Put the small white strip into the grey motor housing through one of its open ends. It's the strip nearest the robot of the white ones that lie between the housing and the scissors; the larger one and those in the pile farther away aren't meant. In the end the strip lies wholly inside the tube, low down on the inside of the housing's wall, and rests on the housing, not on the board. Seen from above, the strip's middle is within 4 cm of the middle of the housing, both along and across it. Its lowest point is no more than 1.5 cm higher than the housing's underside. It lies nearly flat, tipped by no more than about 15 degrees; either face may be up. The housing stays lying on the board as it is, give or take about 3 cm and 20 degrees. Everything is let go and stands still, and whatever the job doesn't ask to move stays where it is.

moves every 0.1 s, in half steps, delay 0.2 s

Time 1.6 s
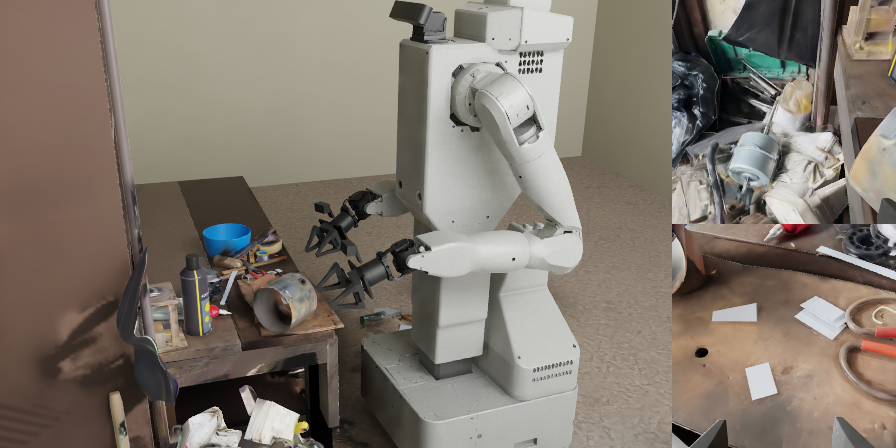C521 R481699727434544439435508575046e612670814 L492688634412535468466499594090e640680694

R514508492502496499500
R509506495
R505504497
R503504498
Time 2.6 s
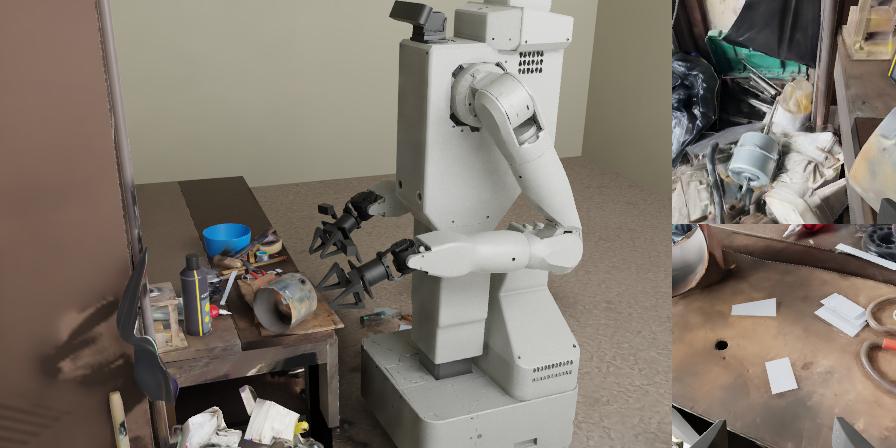C521 R484699726436545437432507573046e609671817 L492688634412535468466499594090e640680694

R488510491499492498490
R477522481500486496490
R464532475501480497495
R460532475500480500500
R464530479500480500500
R481516488500490500500
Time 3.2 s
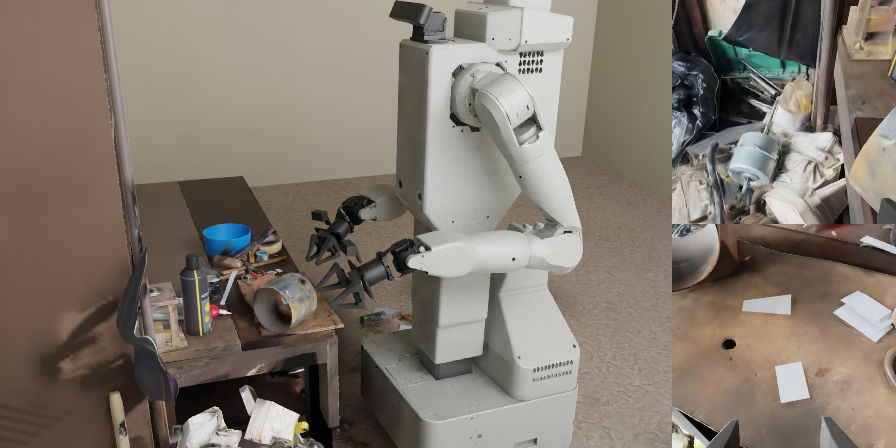C521 R479705721446546430424510565035e602674818 L492688634412535468466499594090e640680694

R488514491500492500500
R492518491500492500500
R493520488500492500500
R487516494500494500500
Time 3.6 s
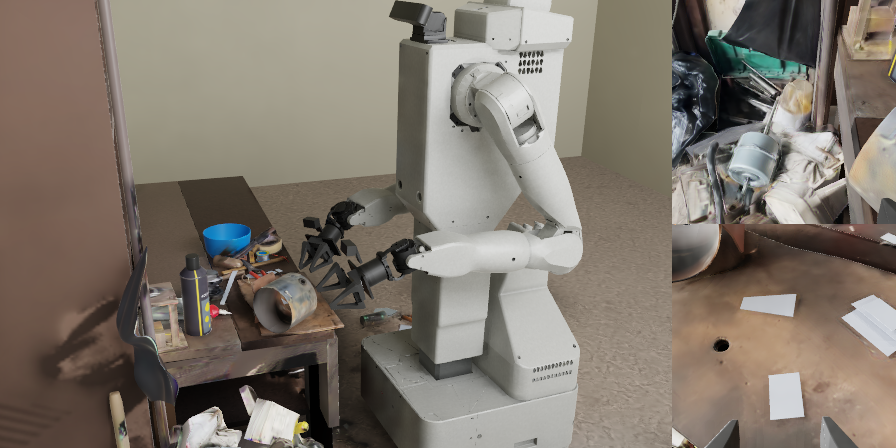C521 R477709718452547426420511559035e593677819 L492688634412535468466499594090e640680694

R490512494
R491512496500496500500
R493510492498494501500
R495512491498494501500
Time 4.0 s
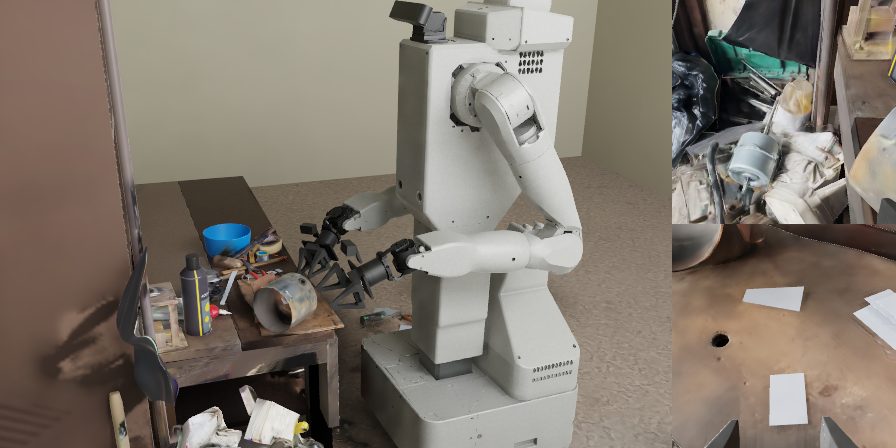C521 R475712718454547425418511557035e590678819 L492688634412535468466499594090e640680694

R494508497
R496504498
hold
hold
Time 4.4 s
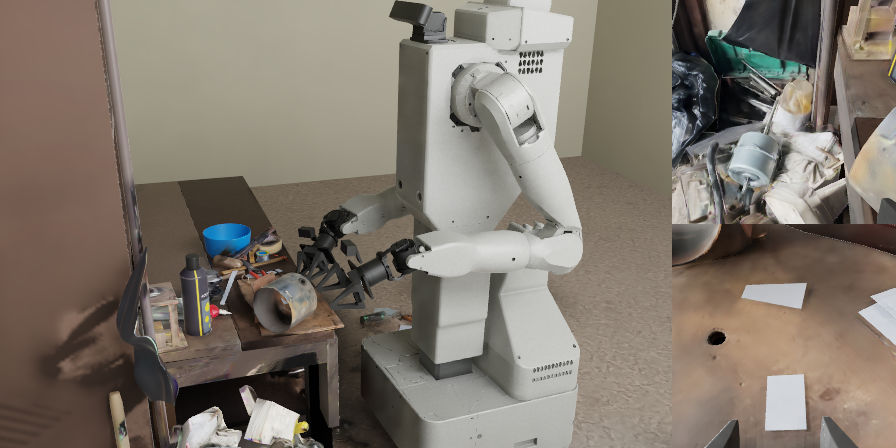C521 R474714717456546423417511555035e588679819 L492688634412535468466499594090e640680694

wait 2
R493502492
R489504486
R484506481
R483506482
R491504489
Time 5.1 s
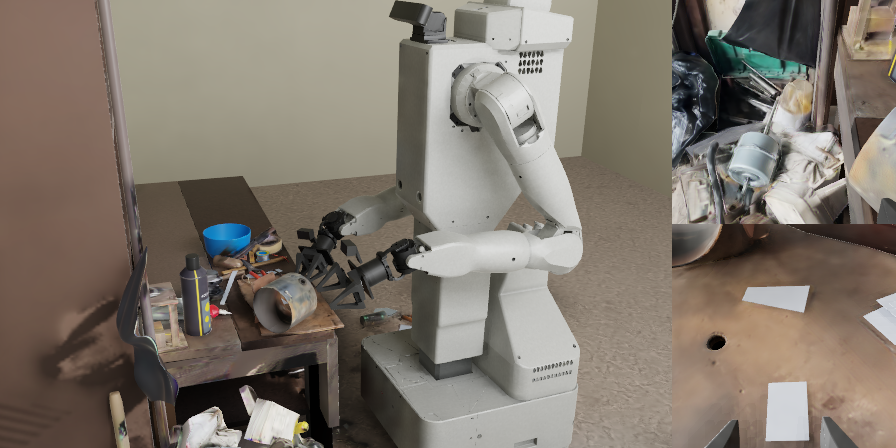C521 R473715715456546423417511554035e586679818 L492688634412535468466499594090e640680694

R494506490
R495510491
R495514491
R494510494
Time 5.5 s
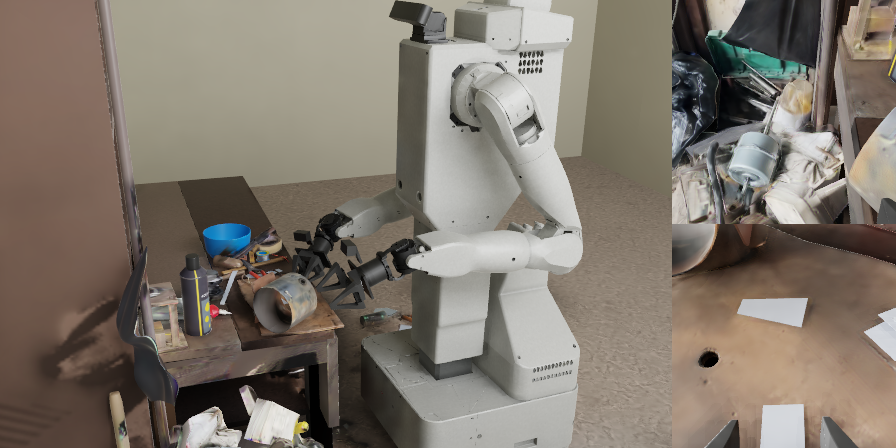C521 R472717712457546423417512554035e584681816 L492688634412535468466499594090e640680694

R495508499
R500512500
R500514500
R502510499502498499495
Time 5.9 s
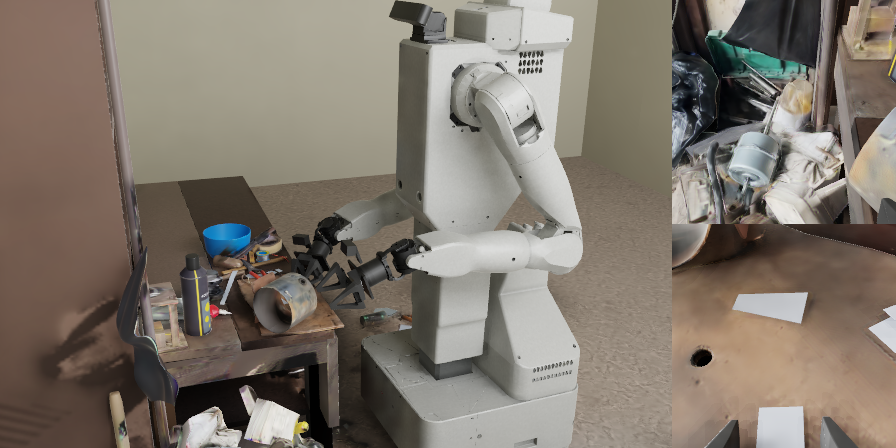C521 R471718712456546422417512554035e583681815 L492688634412535468466499594090e640680694

R503508501502498499495
R503508501502500499492
R504508500502500499492
R504506500502500499492
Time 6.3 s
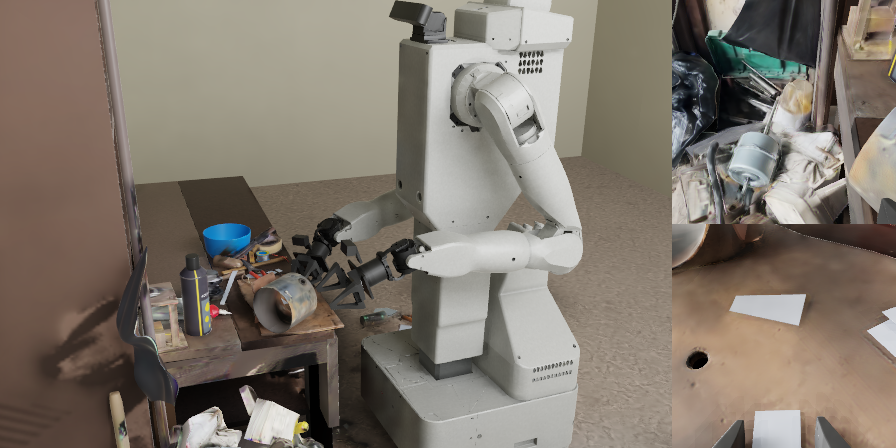C521 R470718711456545422416511554028e583681815 L492688634412535468466499594090e640680694

R503506501502500499492
R503506501502500499492
R501506502502500499492
R501506502502500499495
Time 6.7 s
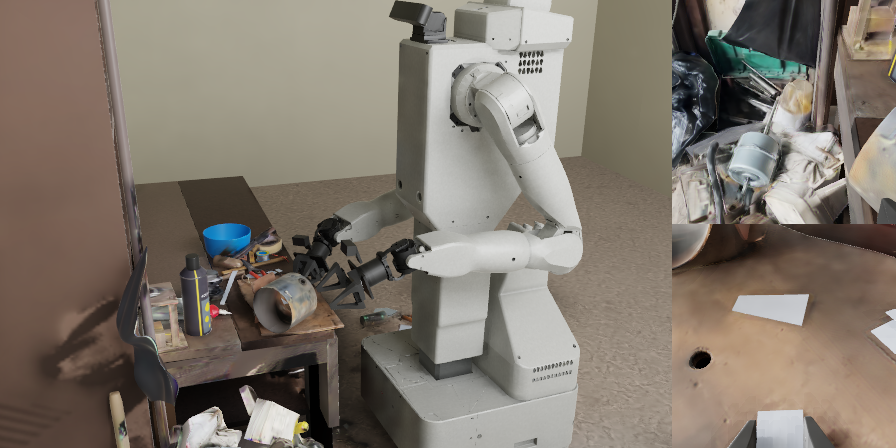C521 R470718711457545422416511553020e583681815 L492688634412535468466499594090e640680694

R501506502502500499495
R501506502502500499506
R501504502
R501504502
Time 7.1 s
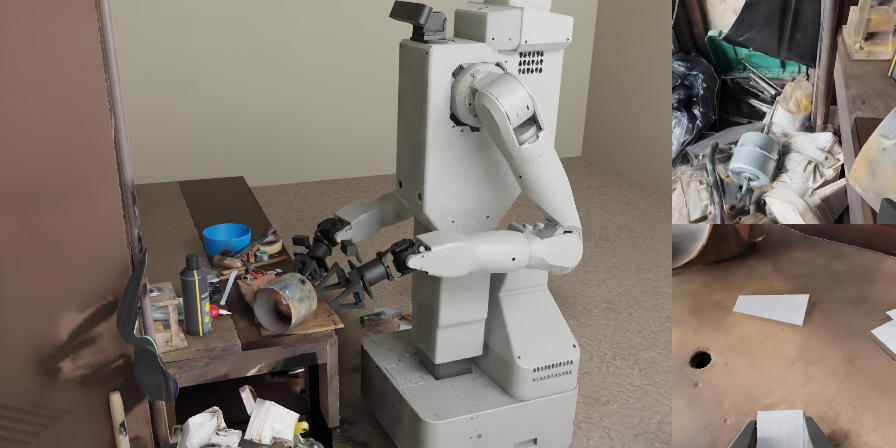C521 R470718711457545422416511553020e583681815 L492688634412535468466499594090e640680694

R501504502
R501504502
R501504502
R501504502
R501504502
R502490496
R503474494
R513458467
R518446440495500503500
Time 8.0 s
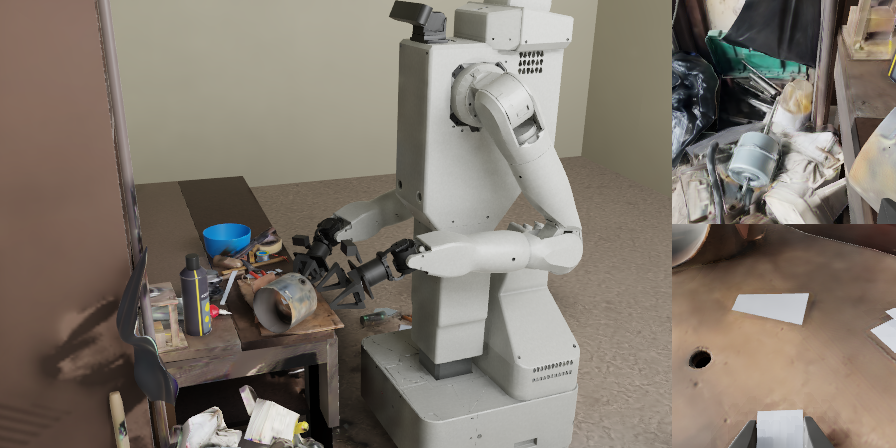C521 R471718711457547423416511554020e583682814 L492688634412535468466499594090e640680694

R522448420490500503500
R518460420489500504500
R505474446493500504500
R505482449495500503500
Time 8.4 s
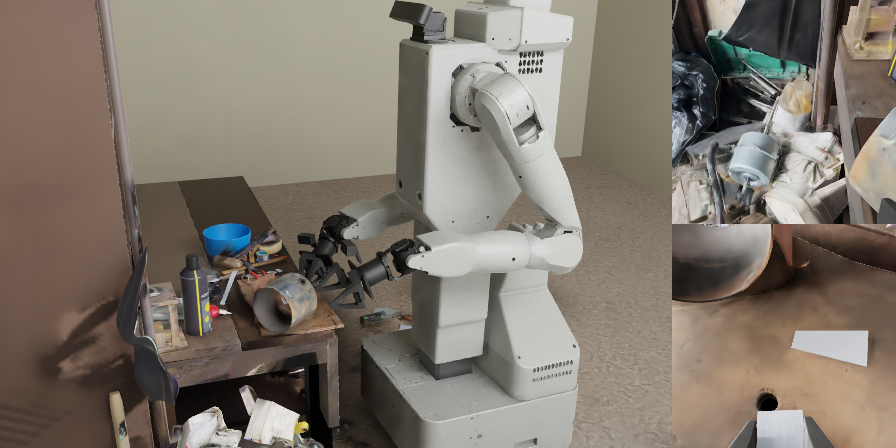C521 R477712698457546422416512553020e584683809 L492688634412535468466499594090e640680694

R503490450496502505500
R503490450495502503500
R505486462494500501500
R500488472495500503500
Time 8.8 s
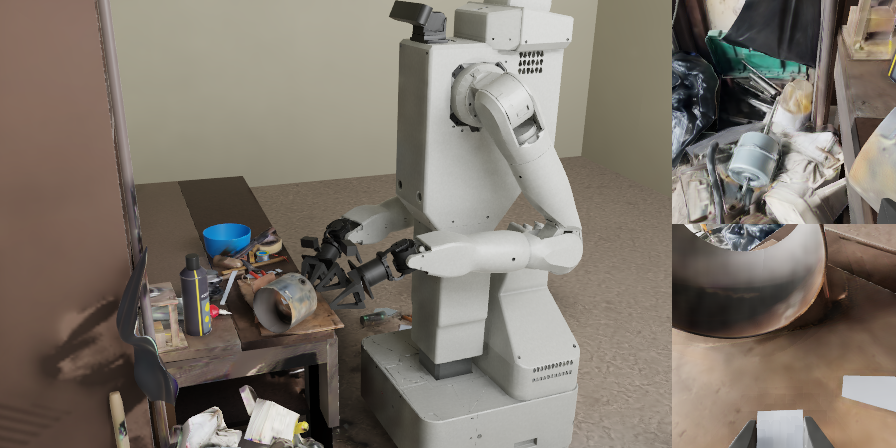C521 R479712689456545422416512553020e585684803 L492688634412535468466499594090e640680694

R493494476
R493498476
R494494478
R498488478495500503500
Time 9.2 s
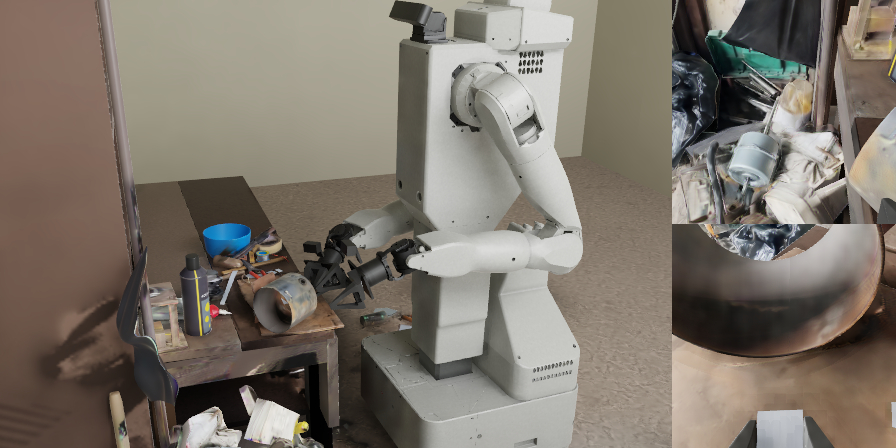C521 R479714685456545422416512553020e585685799 L492688634412535468466499594090e640680694

R496490481495500503500
R494492485
R494492485
R494490485
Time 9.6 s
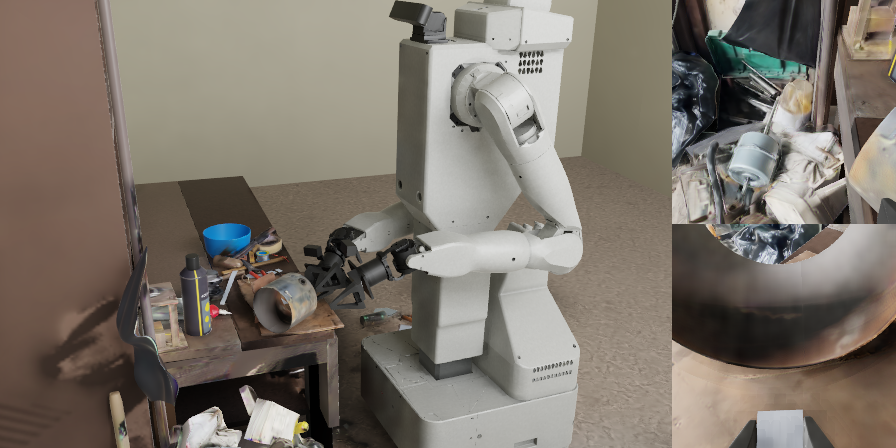C521 R480714681457544421416512553020e584686797 L492688634412535468466499594090e640680694

R494488490
R494486494
R492486498
R495486499
